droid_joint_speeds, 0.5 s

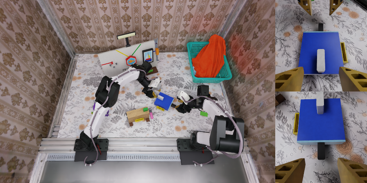R joints -9 73 31 -29 -38 -61, 241 -231 62, 32 58 -75, 87 -49 -1, 45. L joints -40 138 113 -55 51 76, 313 -99 79, -39 -69 -61, -87 48 2, 48. Camera -165 4 949, 49 2 -87, 0 -100 -3

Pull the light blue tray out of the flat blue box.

[0.09, 0.12, -0.11, 0.29, 0.03, 0.10, 0.51, -0.04, 0.03, -0.09, 0.17, -0.01, -0.07, 0.48]
